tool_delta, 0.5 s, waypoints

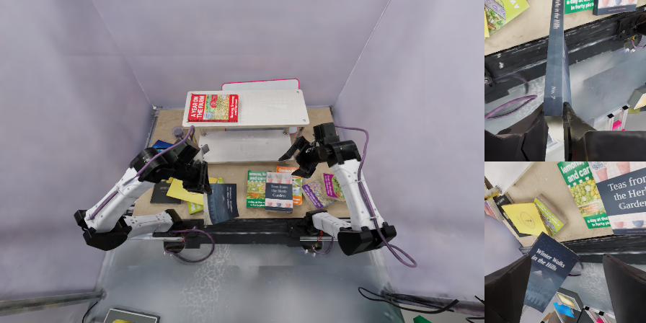R 178 691 372, -40 84 37, 68 54 -49, 75. L -130 672 261, 46 87 15, 89 -45 -13, 15. Camera 952, -1 87 49, 100 1 0

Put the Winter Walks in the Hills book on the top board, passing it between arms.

R443502528487454536492 L530536524499512556485
